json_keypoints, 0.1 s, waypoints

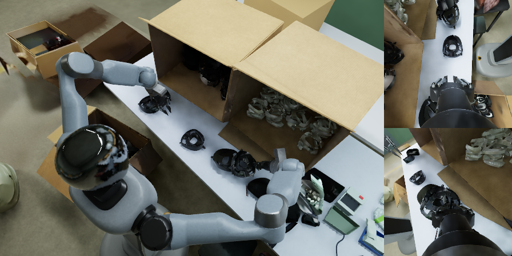R 585 -303 70, 14 53 -84, 77 -59 -25, 10. L 522 253 123, 12 -28 -95, -99 2 -14, 22. Camera -16 -362 1276, 40 33 -85, 63 -78 0
{"right": {"points": [568.1, -366.0, 170.8, 572.8, -293.7, 74.0, 596.2, -311.7, 66.4]}, "left": {"points": [507.2, 286.9, 237.3, 501.2, 253.6, 120.2, 543.1, 252.8, 125.9]}}

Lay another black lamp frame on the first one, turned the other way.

{"right": {"points": [567.9, -367.0, 170.9, 576.8, -297.5, 72.9, 592.1, -309.3, 68.0]}, "left": {"points": [534.1, 347.6, 254.6, 531.4, 321.4, 135.6, 572.1, 312.5, 144.2]}}
